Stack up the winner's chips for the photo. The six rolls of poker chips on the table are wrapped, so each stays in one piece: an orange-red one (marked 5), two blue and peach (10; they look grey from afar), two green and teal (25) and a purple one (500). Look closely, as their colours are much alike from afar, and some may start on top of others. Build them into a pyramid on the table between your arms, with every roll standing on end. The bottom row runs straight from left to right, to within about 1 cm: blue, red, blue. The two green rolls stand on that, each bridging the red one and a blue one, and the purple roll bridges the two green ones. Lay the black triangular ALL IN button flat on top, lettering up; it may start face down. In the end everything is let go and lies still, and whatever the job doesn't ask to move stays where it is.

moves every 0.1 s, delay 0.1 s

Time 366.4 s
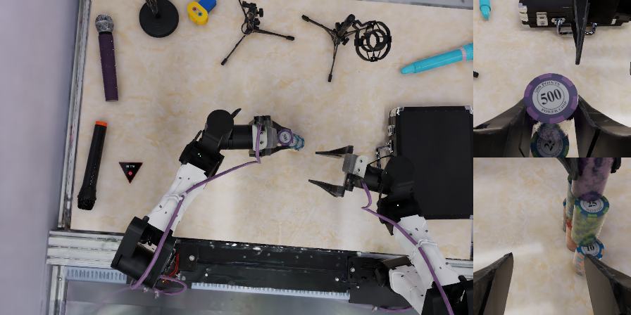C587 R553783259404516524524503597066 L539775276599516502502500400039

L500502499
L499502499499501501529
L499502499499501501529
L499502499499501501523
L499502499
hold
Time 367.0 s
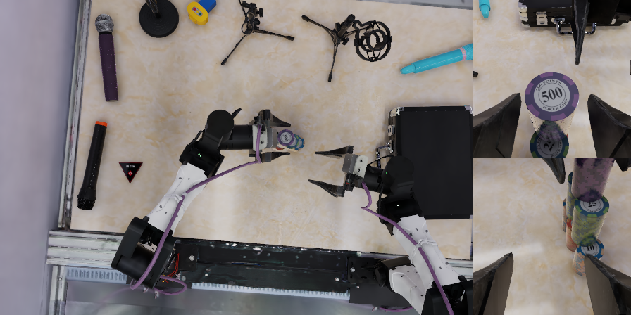C587 R553783259404516524524503597066 L539775275599516502502499400066

hold
hold
L486500499499497504516
L472500499498493508516
L445503495497485516512
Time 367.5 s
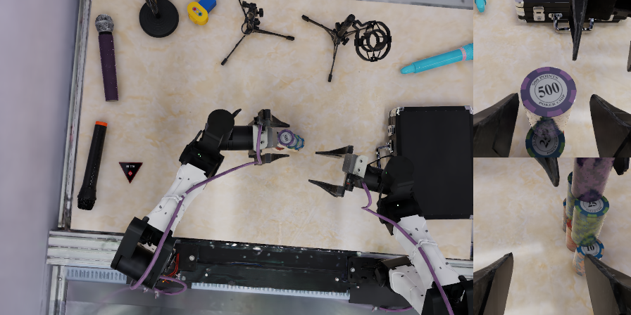C587 R553783259404516524524503597066 L538776274598518501502497400076

L423509493496477524500
L406524487491471530500
L400538482487469534500
L400548479483469534500
L401552477481469534500
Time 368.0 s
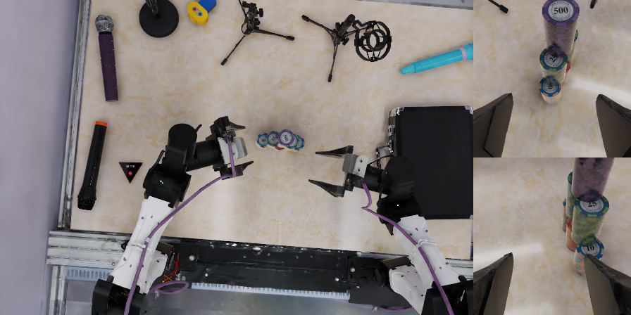C587 R553783259404516524524503597066 L510771271587539528531501405082

L404550477480470531500
L405547476480470529500
L407545477479471527500
L408543477479472525500
L413542479481478522500
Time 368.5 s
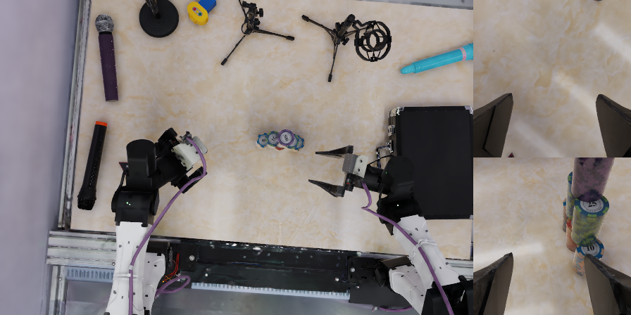C587 R553783259404516524524503597066 L475783266554570547565501424082

L417539481483484519500
L417542481486489513500
L416544480488491509500
L427542479490493504500
L443540478491495500500
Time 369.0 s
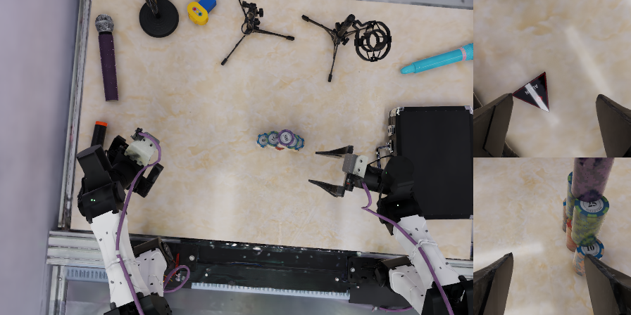C587 R553783259404516524524503597066 L441795261527585546583503445082

L471529485494500498500
L490518491497502497500
L501510497499504497500
L504507498500503497500
L505507498499502496500
